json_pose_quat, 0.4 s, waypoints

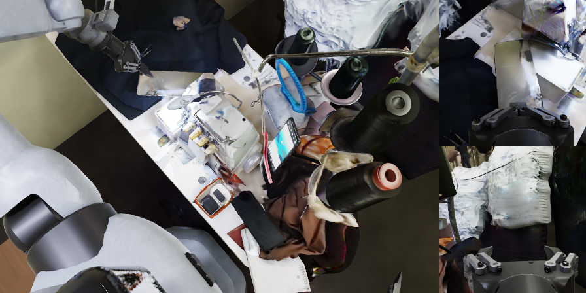R 413 -319 241, 91 29 -29, 30 -96 -3, 90. L 332 501 123, 34 -41 -85, -77 -64 1, 0. Camera 138 -16 973, 22 25 -94, 75 -67 0
{"right": {"position": [0.413, -0.319, 0.241], "rotation": [0.100, -0.796, -0.112, -0.587], "gripper": 0.090}, "left": {"position": [0.332, 0.501, 0.123], "rotation": [0.119, 0.871, -0.407, 0.249], "gripper": 0.000}}

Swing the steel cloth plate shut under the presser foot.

{"left": {"position": [0.337, 0.509, 0.113], "rotation": [0.118, 0.871, -0.406, 0.250]}}
